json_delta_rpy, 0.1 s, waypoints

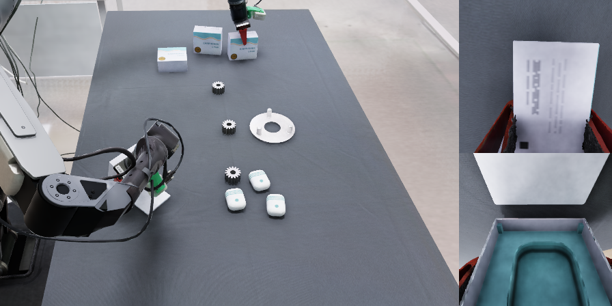R 242 -208 61, -38 42 -82, -73 -68 0, 83. L 627 389 74, 22 1 -98, 5 -100 0, 46. Camera 369 -921 820, 12 70 -71, 99 -14 4

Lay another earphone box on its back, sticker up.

{"right": {"position": {"x": 5.1, "y": 3.4, "z": 21.3}, "rotation": {"roll": -0.4, "pitch": -10.3, "yaw": 5.7}, "grip": 0.76}, "left": {"position": {"x": -9.8, "y": -11.9, "z": 37.6}, "rotation": {"roll": 0.0, "pitch": 0.2, "yaw": -0.2}, "grip": 0.39}}
